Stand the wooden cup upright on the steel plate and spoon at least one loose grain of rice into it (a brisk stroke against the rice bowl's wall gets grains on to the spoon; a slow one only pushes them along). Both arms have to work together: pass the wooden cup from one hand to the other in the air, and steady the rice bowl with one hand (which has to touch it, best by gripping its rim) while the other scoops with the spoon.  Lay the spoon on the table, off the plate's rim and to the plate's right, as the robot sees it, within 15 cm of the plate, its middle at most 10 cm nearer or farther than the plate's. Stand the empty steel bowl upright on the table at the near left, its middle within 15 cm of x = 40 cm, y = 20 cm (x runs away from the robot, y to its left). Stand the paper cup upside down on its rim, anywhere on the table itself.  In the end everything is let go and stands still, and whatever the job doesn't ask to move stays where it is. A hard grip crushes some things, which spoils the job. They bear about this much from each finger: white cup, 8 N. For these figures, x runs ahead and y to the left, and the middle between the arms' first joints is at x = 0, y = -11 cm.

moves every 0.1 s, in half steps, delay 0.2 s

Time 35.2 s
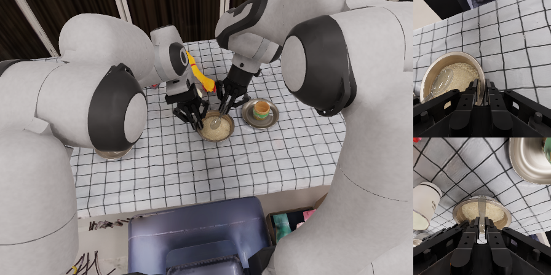C560 R516685381466586462586513450008e553559310 L494696370529584454405529492012e453574302

R502510514545482495492 L504502505
R501508506535486496492 L504502505
R501508506517492500492 L504502505
R502510504507498500492 L504502505
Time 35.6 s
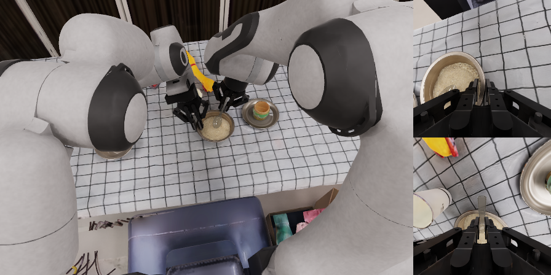C560 R516687384473596491593523471008e551552301 L494696370529584454405529492012e453574302

R496508443 L504502505
R490506387 L504502505
R491504403 L504502505
R498496472 L504502505
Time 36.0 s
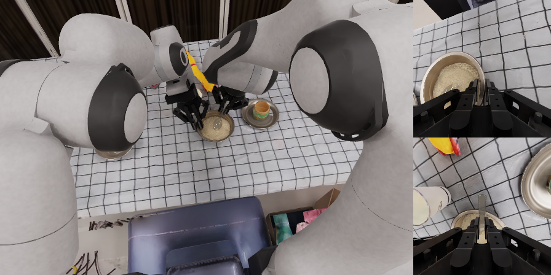C560 R515689378474596496594524475008e551551299 L494696370529584454405529492012e453574302

R499512504480500500492 L505502511
R502516511471500499492 L505502511
R501512513461498499492 L505502511
R501508513458498500492 L505502511
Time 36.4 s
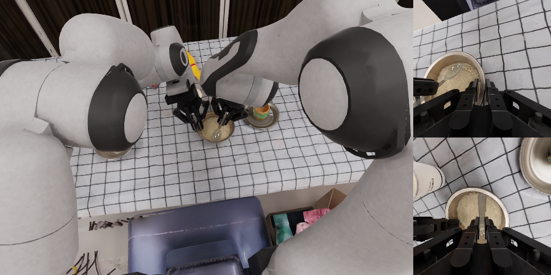C560 R515689372474596491593523473008e552549295 L494696369529584454405529493012e453574302

R502500511457498499492 L505502511
R500494510457500499492 L503502510
R498482513460500498492 L504502508
R500474517460498498492 L503502507
